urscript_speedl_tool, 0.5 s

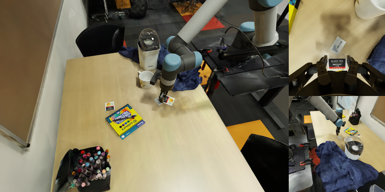R 104 752 602, -4 99 9, 43 -7 90, 51. Camera 820, -1 78 63, 100 1 0

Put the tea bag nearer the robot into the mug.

speedl(in_tool([0.205, 0.110, -0.088, -0.37, 0.78, 0.62]), a=5)
rq_move(222)
